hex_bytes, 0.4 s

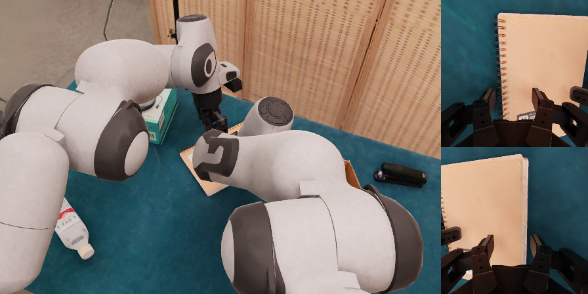R 47 969 662, -17 95 25, 50 30 -81, 50. L -15 975 772, 15 95 -27, 49 -31 -82, 50. Camera 1001, 0 80 60, 100 0 0

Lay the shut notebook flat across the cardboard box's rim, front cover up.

8067FE8038008008006867FE7FA7FF800800800696
